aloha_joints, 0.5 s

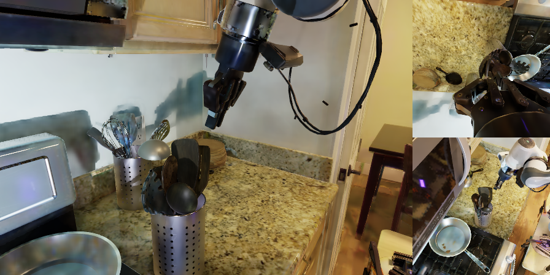R joints 4 -32 10 -145 6 132 4, 446 112 350, 30 5 -95, -10 99 2, 18. Camera 139 553 487, 57 -76 -31, -80 -60 2
[0.066, -0.554, 0.172, -2.522, 0.111, 2.295, 0.068, 0.20]

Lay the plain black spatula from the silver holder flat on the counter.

[0.151, -0.471, 0.047, -2.591, 0.245, 2.609, -0.146, 0.20]
